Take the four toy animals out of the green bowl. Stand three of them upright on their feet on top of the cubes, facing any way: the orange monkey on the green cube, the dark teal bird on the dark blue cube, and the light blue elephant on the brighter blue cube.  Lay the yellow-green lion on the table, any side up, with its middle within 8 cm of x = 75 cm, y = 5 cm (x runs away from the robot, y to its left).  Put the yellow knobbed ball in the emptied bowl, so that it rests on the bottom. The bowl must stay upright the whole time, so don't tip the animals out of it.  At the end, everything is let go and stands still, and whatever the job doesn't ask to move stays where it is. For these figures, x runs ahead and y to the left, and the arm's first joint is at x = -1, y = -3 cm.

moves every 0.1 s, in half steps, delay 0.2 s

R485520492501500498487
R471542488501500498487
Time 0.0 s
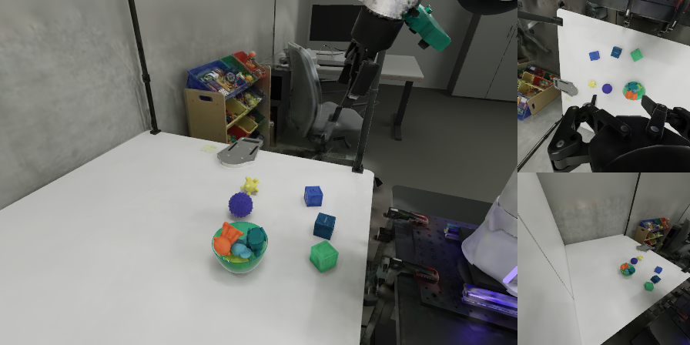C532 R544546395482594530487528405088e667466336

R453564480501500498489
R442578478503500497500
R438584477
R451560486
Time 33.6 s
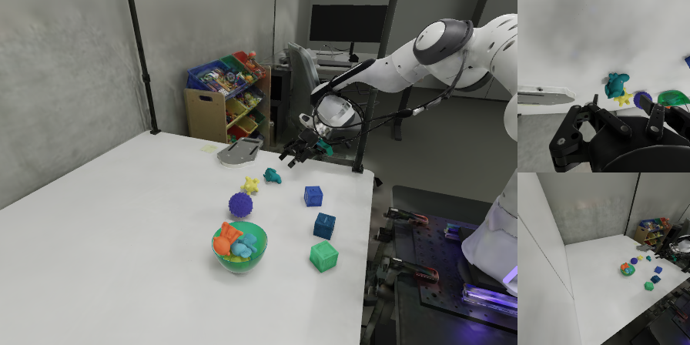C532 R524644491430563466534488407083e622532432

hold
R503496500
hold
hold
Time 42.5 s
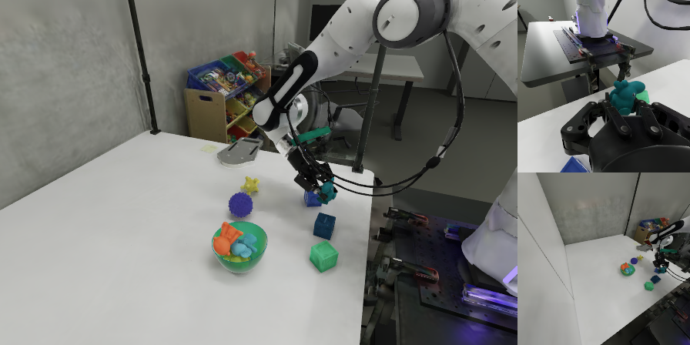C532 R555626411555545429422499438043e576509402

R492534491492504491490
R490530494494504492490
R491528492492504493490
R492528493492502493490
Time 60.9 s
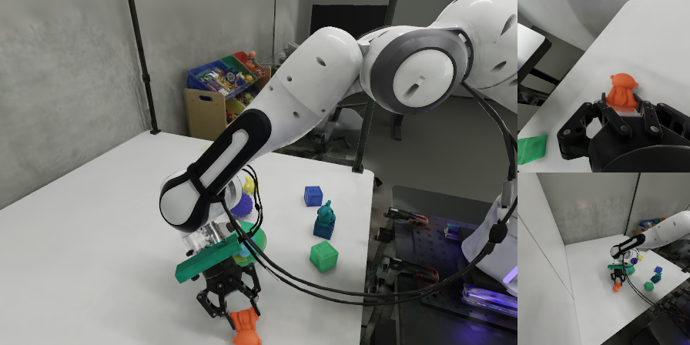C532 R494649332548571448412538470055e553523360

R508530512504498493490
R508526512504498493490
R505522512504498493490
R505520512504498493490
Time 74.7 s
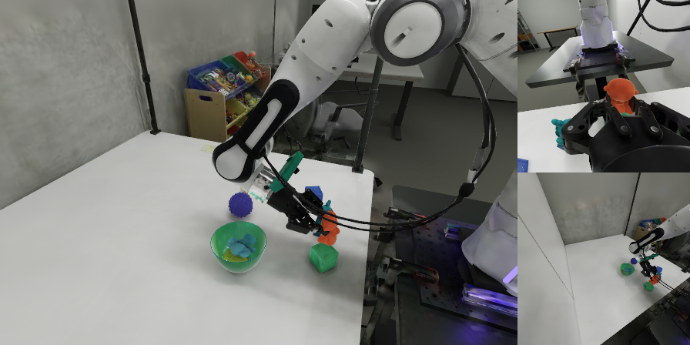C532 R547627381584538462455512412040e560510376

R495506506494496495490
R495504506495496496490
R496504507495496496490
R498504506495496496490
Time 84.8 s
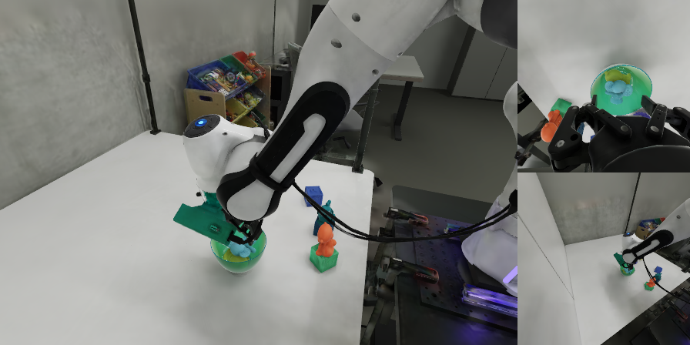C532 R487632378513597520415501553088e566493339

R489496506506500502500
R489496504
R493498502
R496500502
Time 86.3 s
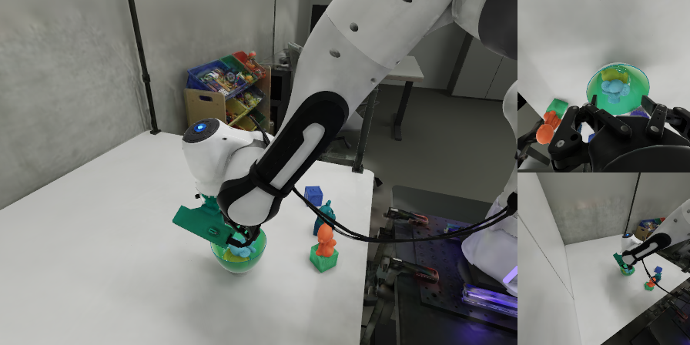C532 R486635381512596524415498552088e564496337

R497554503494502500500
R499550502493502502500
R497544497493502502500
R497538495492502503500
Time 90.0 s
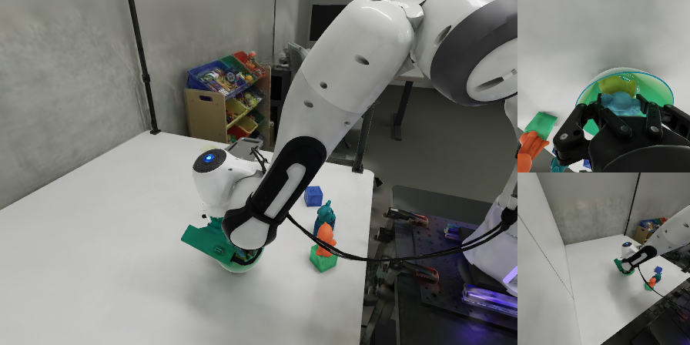C532 R486649384511597522415497553070e559504340

R540364512489496501490
R569376537476492503490
R593386558465488506490
R599404566460486510490
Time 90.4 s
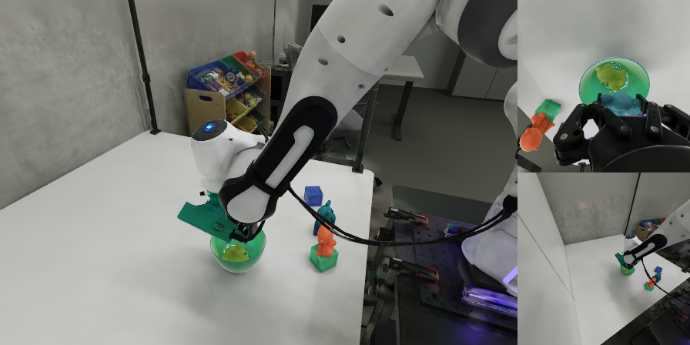C532 R485635385508598520414497551070e564495342

R594418559458486511490
R581428547461486514490
R573434535464486514490
R570440530463486512490
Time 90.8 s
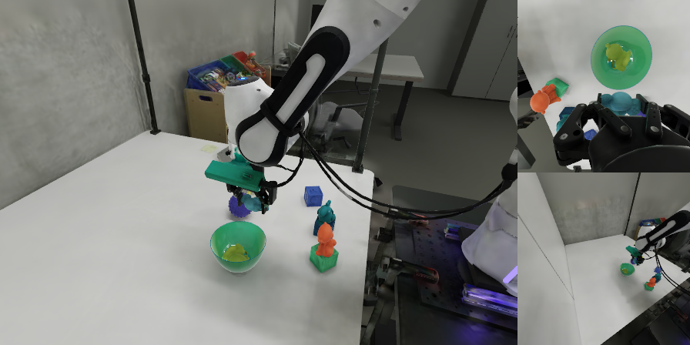C532 R499622399503600500411502545070e575481356

R567444527464486511490
R566446534463486512490
R566450540463486512490
R563456537464488511490
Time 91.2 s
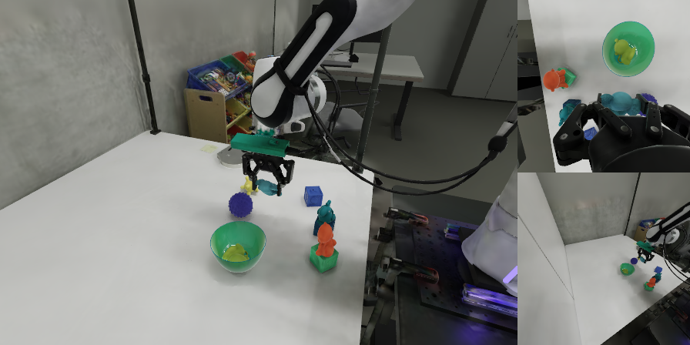C532 R508615407497598483408504538070e584475366

R563464540464488511490
R561468543463486512490
R551474542465488512490
R548480548465488512490
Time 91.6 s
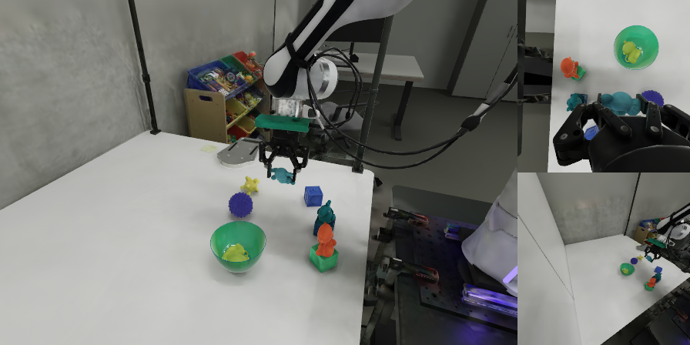C532 R518611414493594467405504532070e589473373

R549490554464488511490
R542500553465488509490
R543512560465486509490
R545520564464486508490
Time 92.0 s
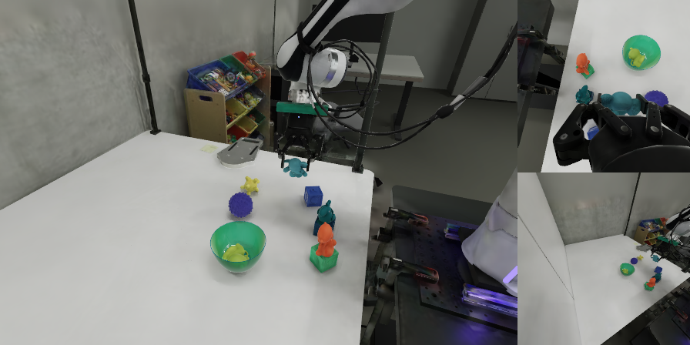C532 R529608422488586450403502525070e592475382

R544524562464486508490
R547526565464486508490
R548528569462486509490
R547526568464486508490
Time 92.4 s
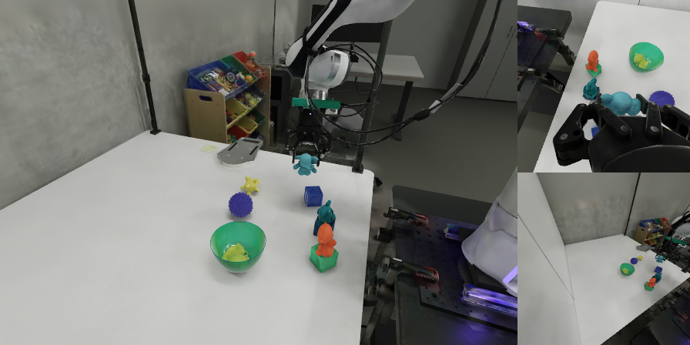C532 R538610431487575435402499518070e591483394

R545540564465486506490
R538550557469488505490
R533554548472488502490
R528552541476488500490
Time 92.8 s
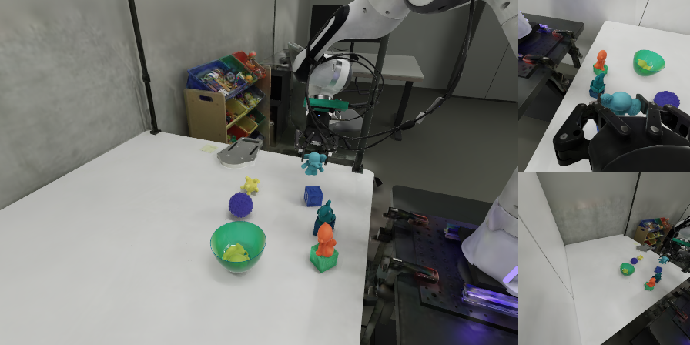C532 R545614439485563423401494514070e591495406

R519536530483488498490
R511532521488490495490
R508526515491490495490
R508522509492492493490
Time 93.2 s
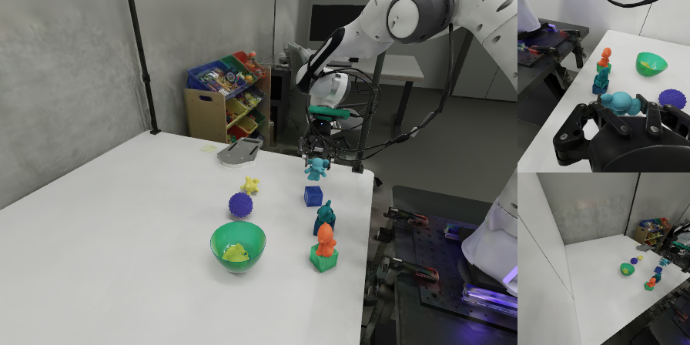C532 R548621443485555418401491512070e592506414

R509520508494492492490
R512520508494494492490
R513520506494494492490
R515520508494494492490
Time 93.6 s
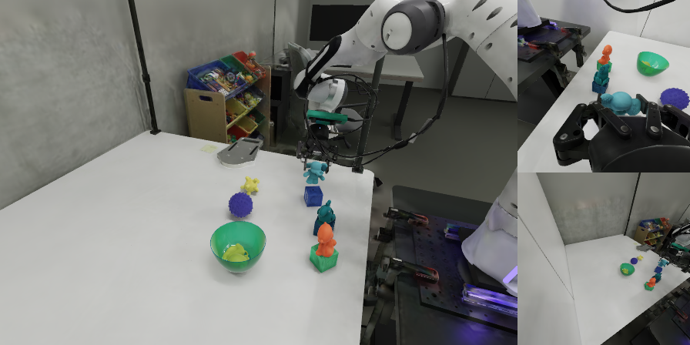C532 R548625444486553417401491510070e591511416

R515518508494494492490
R513512506494494492490
R513506506495494493490
R513502503497494492490
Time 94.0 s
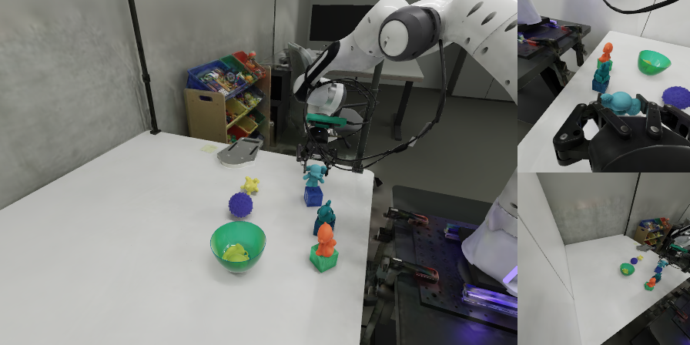C532 R548627444486552416401491510070e591514417

R513498503497496492490
R513498503497496492490
R514498502497496492490
R513500503497496492490
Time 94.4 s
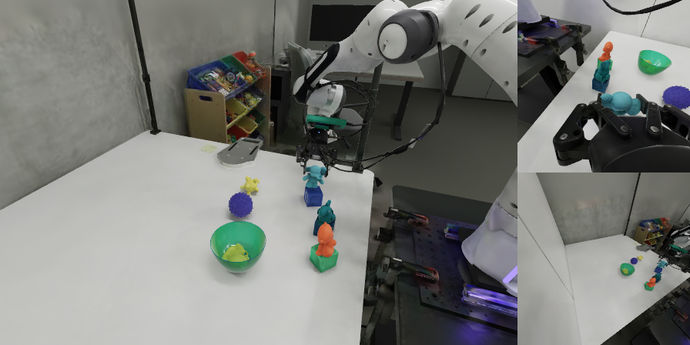C532 R548628445486552416401490510070e591515418

R510502504499498492490
R504502501500498494490
hold
hold
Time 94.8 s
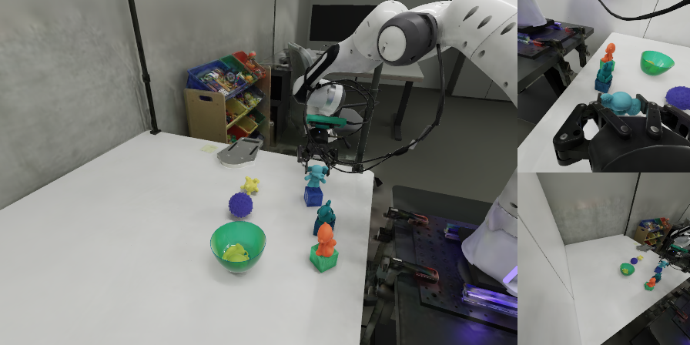C532 R550628445490551415401493508070e591517418

hold
hold
hold
hold
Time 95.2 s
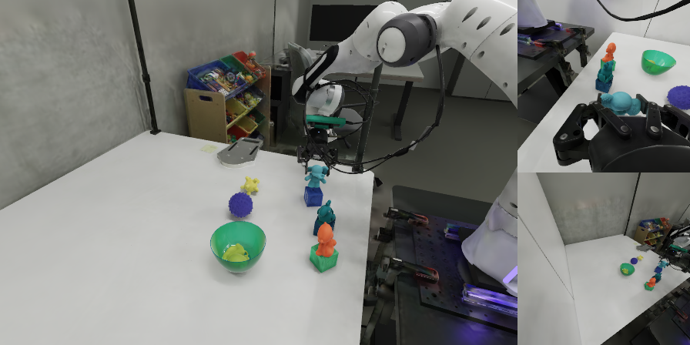C532 R549628445490551415400494508070e591517419

R500508500
R502514501500500503490
R502516501
R500520503
R499522504
R498524506
R498522506
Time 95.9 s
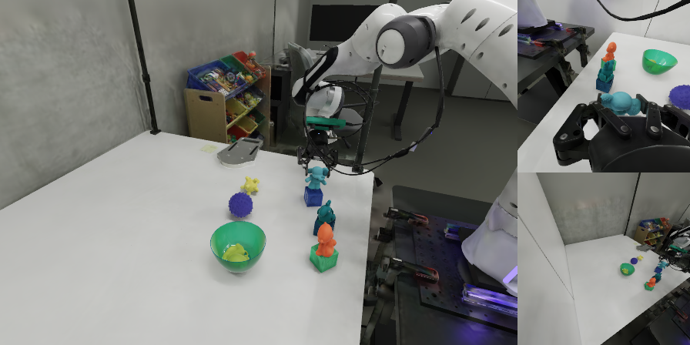C532 R550630444491551414400495508070e591518419

R498522506
R498518506
R496516507
R496512507
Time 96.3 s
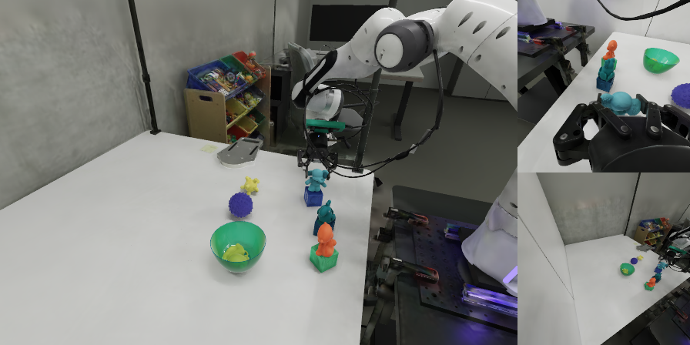C532 R550632444491550414400495508070e591520419

R496510507
R496510507
R496508507
R498508506
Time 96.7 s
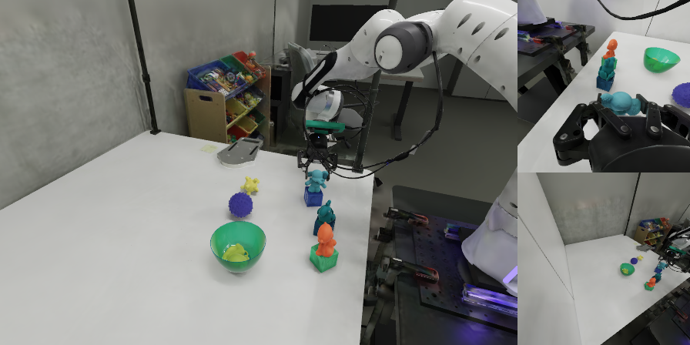C532 R550632444491550414400495508070e591521419

R497508503
R497506503
R497504500
hold
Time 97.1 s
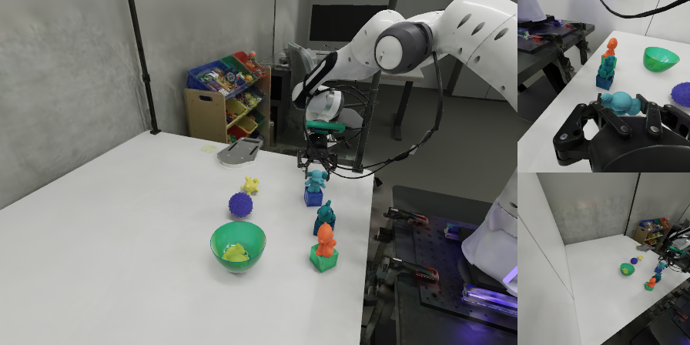C532 R550633445490551414401493507070e591521420

hold
hold
hold
R498500499499502502518
R498500499499502502518
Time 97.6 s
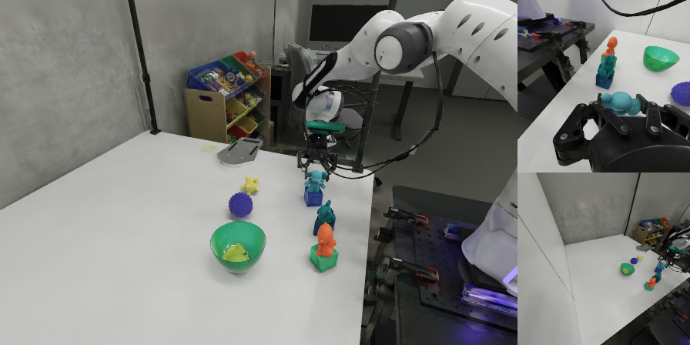C532 R550633445490551415401493507070e591521420

R498500499499502502518
R498500499500502500517
R498500499498502499510
hold
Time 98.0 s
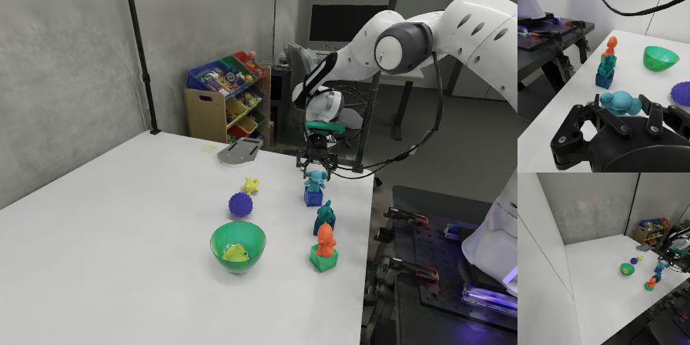C532 R550634445490551415401493508087e591521420

R504474511
R504450525
R499416534500500500476
R494384537501498498476
R469374502511496496478
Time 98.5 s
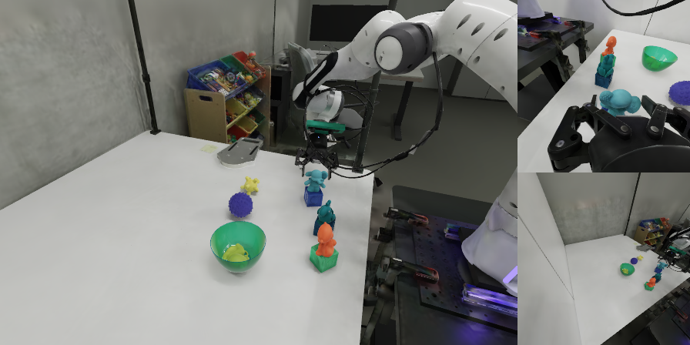C532 R549632447489552415401492508086e592521420

R447376467518492495488
R439396433519490493500
R441418413521490492500
R450438408521492492500
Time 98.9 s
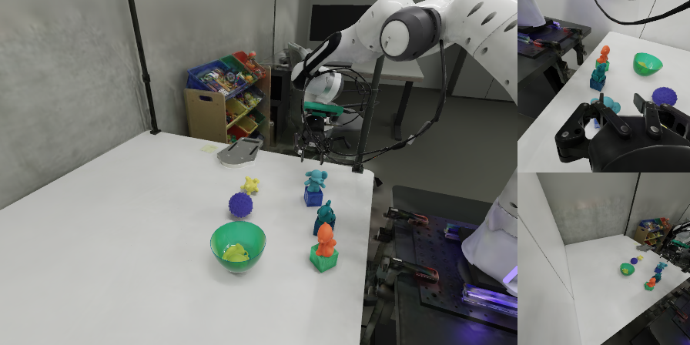C532 R542615449488556418401488506063e591511416

R477458429517496493500
R484464433517498493500
R482464436518498495500
R471460430521496494500
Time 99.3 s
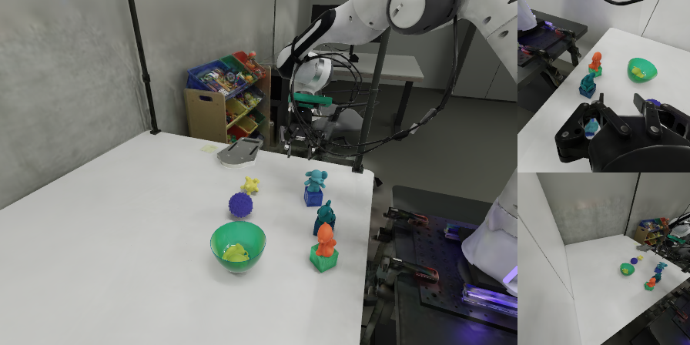C532 R532609440492563422401489501063e587499407

R479462439517496493500
R473468434518496495500
R470474431519496493500
R463480424522494493500
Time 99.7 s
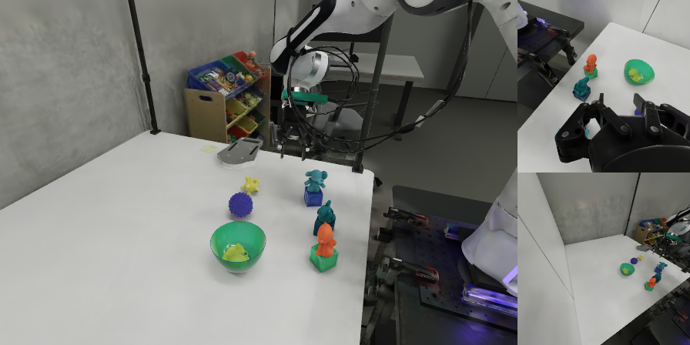C532 R524605431493569428401488499063e586491399

R476484439518496495500
R475492438518494495500
R475500438519494493500
R466506433521494494500
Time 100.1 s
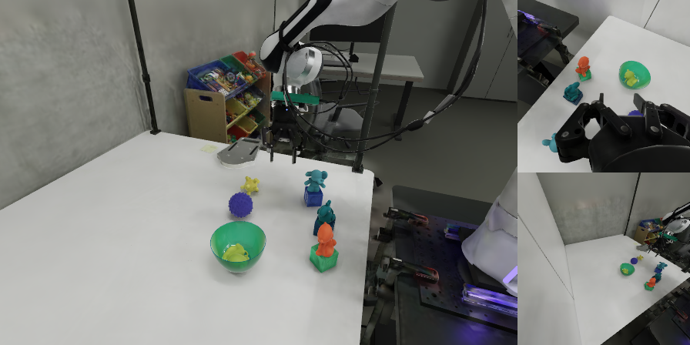C532 R516604422494574433401488496063e585486392

R479504445518496495500
R478510443519494493500
R477518445519494493500
R469526441521494494500
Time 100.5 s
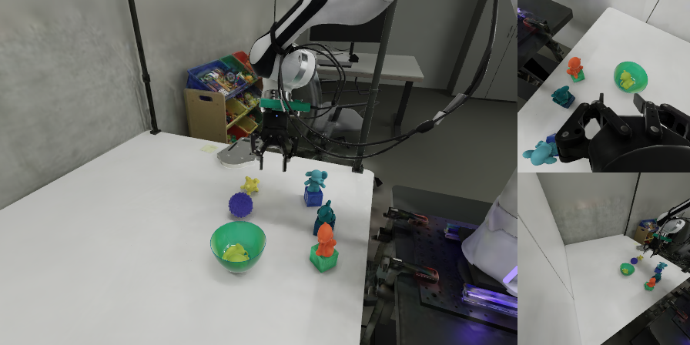C532 R509606414495579439401489493063e583484387

R482520454518494495500
R480526453518494495500
R476532455518494495500
R470542449518494495500
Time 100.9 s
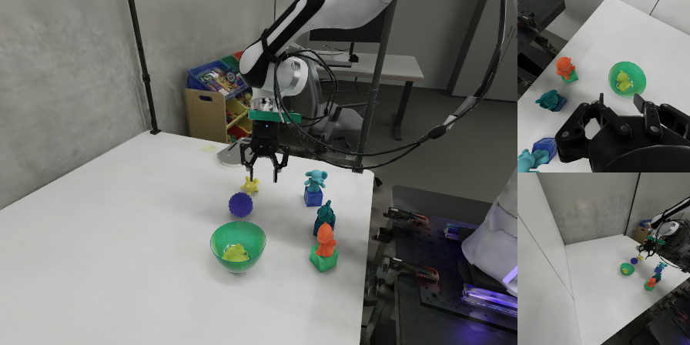C532 R502611406496583445401489490063e580484382

R479536460517496493500
R475542459517494493500
R470548458518494495500
R463554454520494496500
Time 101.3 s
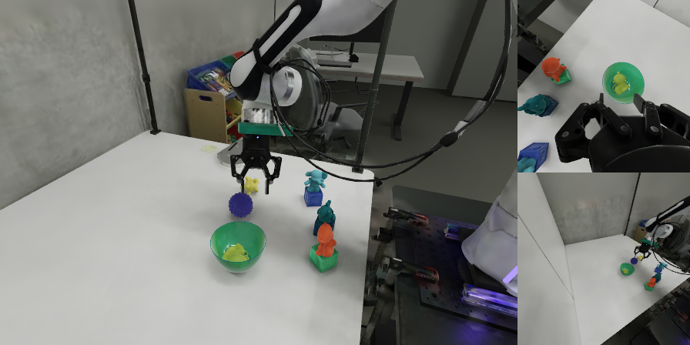C532 R497615399497586449401490489063e578485379

R472542465517494496500
R478550465517494493500
R481554470515494495500
R481556473515496495500
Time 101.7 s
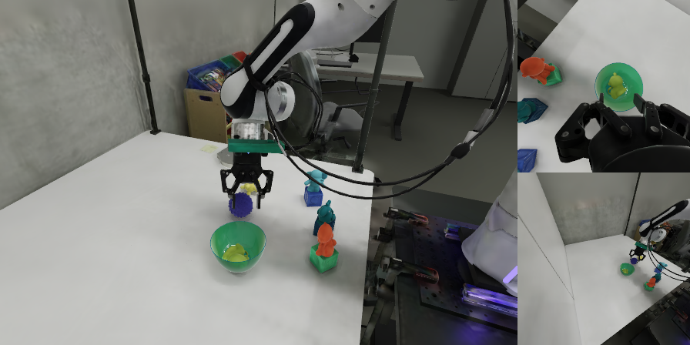C532 R491623391498589455401491486063e573488375

R481554476514496496500
R485542484512496495500
R489534491511496496500
R491528495510496498500
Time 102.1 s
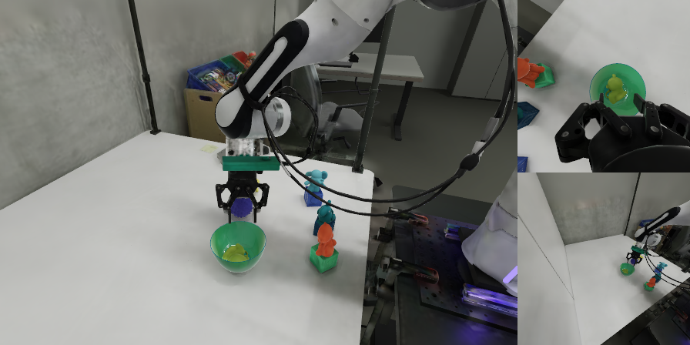C532 R489630386499591460402492485063e570491373

R494526498508496497500
R494524498508496497500
R495522496508496497500
R495522496508496497500
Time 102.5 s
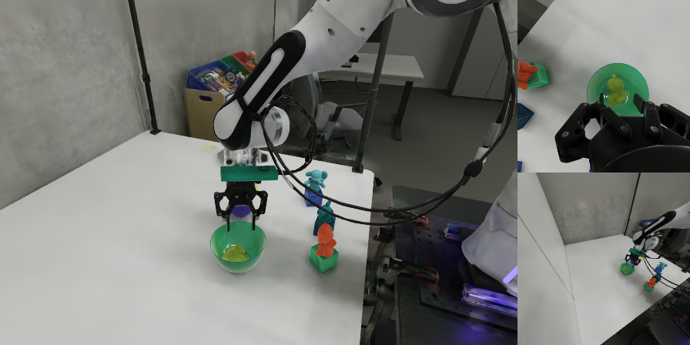C532 R488634385499592461402492484063e568493372

R495522496508496497500
R494520498508496497500
R496514499505496497500
R496508502505498497500
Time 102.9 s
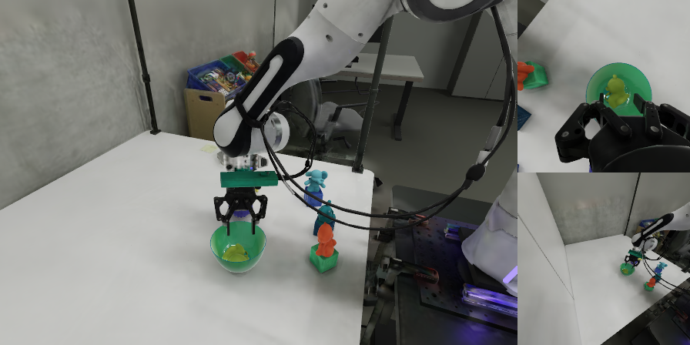C532 R488637384499593463402493483063e567494372

R495504503505498497500
R495502503505498497500
R495502503505498497500
R496504502
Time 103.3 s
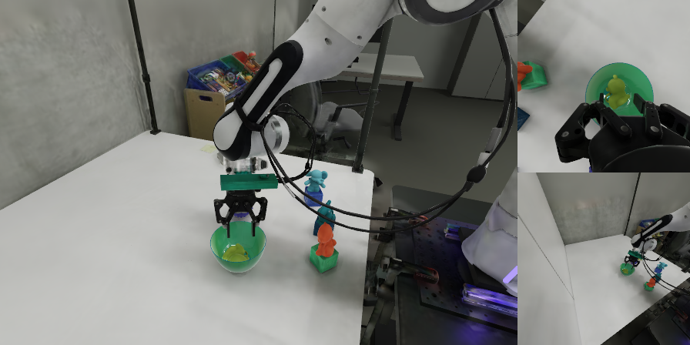C532 R488637384500593463402493483063e566495371

R497504500
hold
hold
R502500504
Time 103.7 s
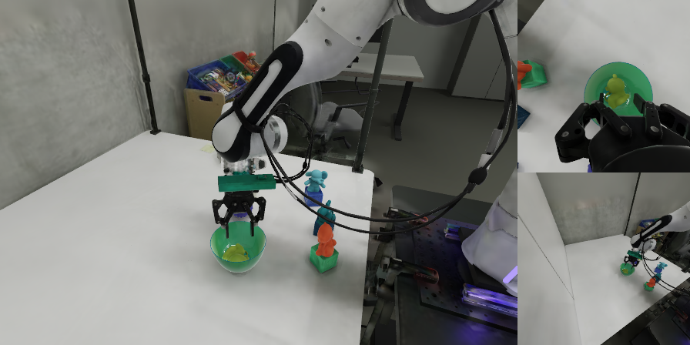C532 R487638384501594465402494482063e566495371

R502500504
R502498504
R502498504
hold
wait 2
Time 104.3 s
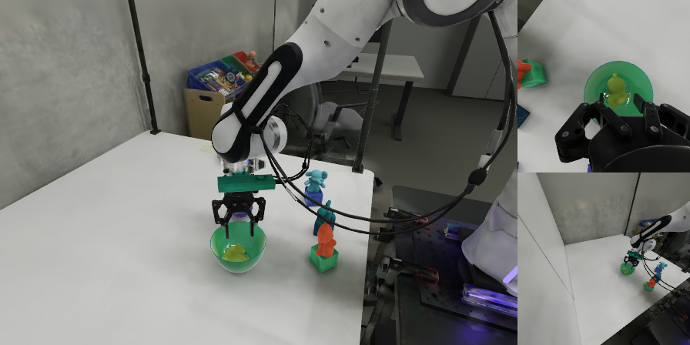C532 R487638384501594465402494483063e566496371

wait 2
R494522492494494500500
R486544485489490498500
R487558478489490498500
R490566472490492499500
R493562472492494501500
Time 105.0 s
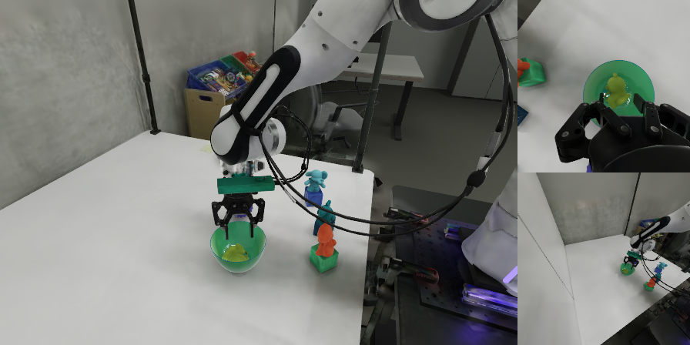C532 R487640384502593465402495481063e565498371

R493552472493496502500
R490532481495498503500
R488524484496500505500
R489520485496500505500
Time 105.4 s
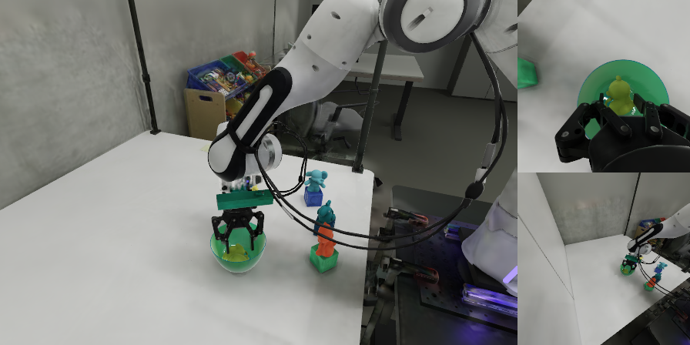C532 R487649381505593463402497479063e561504372

R489518485496500505500
R490520484496500505500
R490520484496500505500
R492520485496500505500
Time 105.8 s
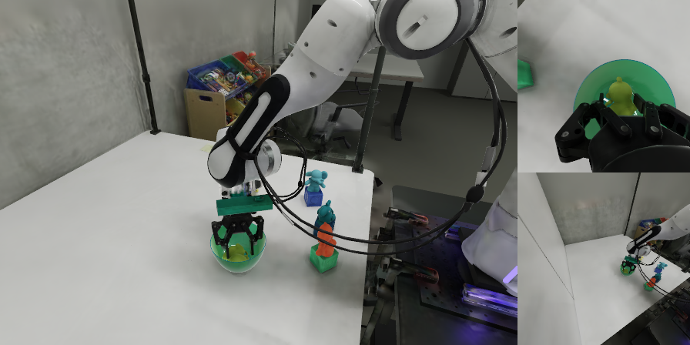C532 R487652379505593463402497479063e560506372

R493520483495500506500
R493518483495500506500
R493514486495500506500
R491508489495502506500
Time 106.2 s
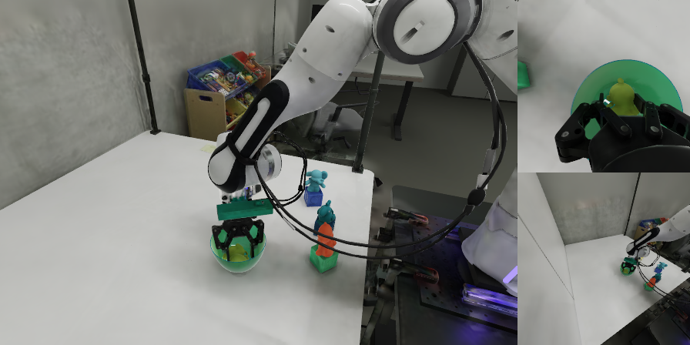C532 R488655378506593463402497478063e560508372

R489504491495502506500
R489502491495502506500
R489502491495502506500
R491502489495502506500
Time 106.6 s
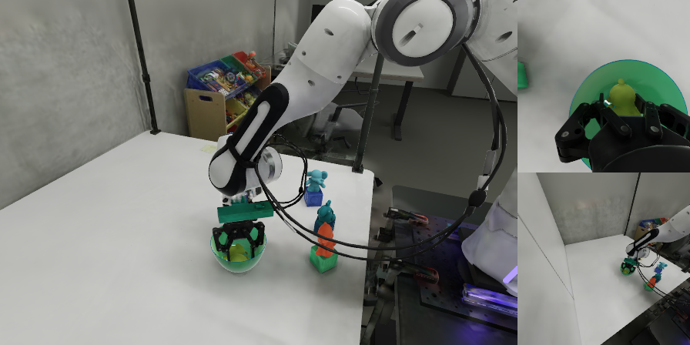C532 R488656378506593463402497478063e559508372

R492502491496500505500
R495502493
R497500497
hold
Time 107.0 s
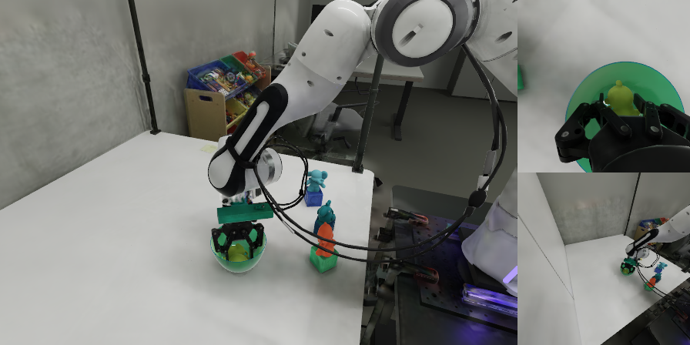C532 R487656377504592462402495478063e559509372

hold
hold
hold
hold
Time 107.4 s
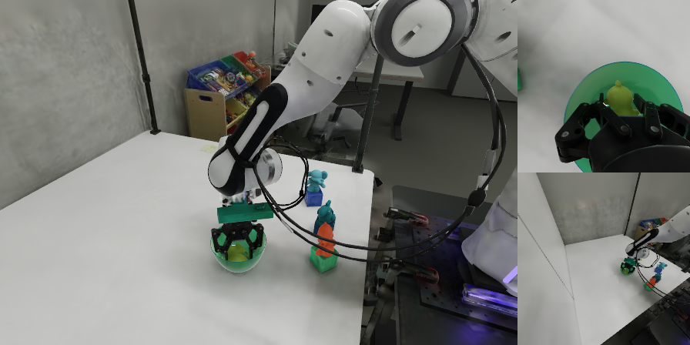C532 R487656377503592461402494479063e559509372

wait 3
R502500501500500500460
R502500501500500500460
R502500501500500500460
R503502500500500500460
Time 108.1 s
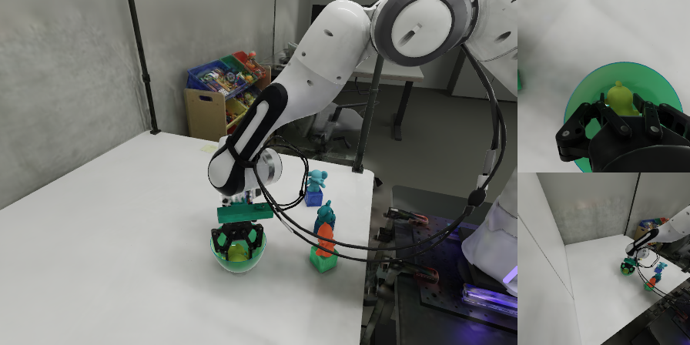C532 R486656377503592461403494479052e559509373

R504502501498500499460
R503502500500500500460
R508478499500500500460
R513452498
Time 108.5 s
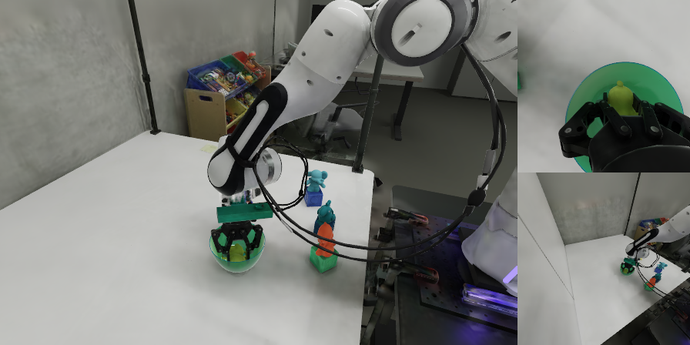C532 R486656377503592461403494479050e560508372

R513420498
R514392499
R515370498
R521362497
R512364505501508493490
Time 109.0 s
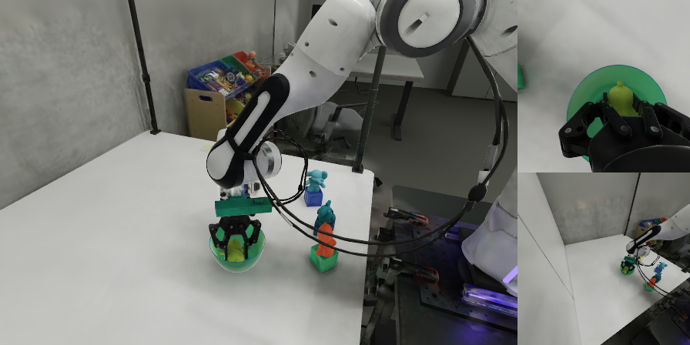C532 R484647377501592461403492478050e562503372

R502372513501516490490
R484394524502524489490
R469414532504528490490
R453430536504530490490
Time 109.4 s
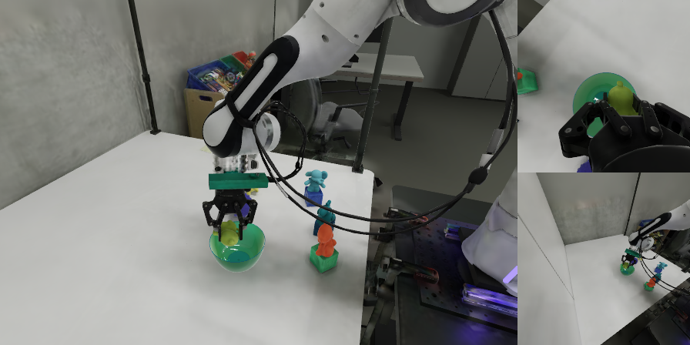C532 R481632378498591460402491483050e566495371

R439452539504534490490
R429470541502536489490
R425486540502534489490
R423516539501532490490
